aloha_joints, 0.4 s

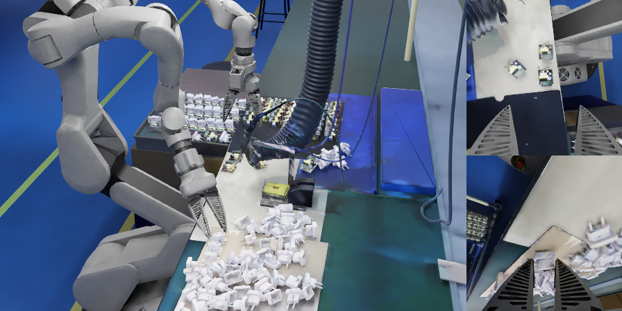R joints 27 4 -154 -119 77 -66 -12, 484 -285 35, 49 -49 -72, 80 58 15, 40. L joints -29 67 127 -117 -21 37 -64, 453 264 114, 0 -9 -100, -99 11 -1, 119. Camera 820 -1704 1066, -17 86 -48, 98 20 0
[-0.510, 1.170, 2.209, -2.046, -0.370, 0.640, -1.116, 0.99, 0.477, 0.067, -2.692, -2.080, 1.351, -1.148, -0.217, 0.33]

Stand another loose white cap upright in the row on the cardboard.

[-0.510, 1.170, 2.209, -2.046, -0.370, 0.640, -1.116, 1.00, 0.498, 0.094, -2.697, -2.088, 1.389, -1.127, -0.231, 0.44]
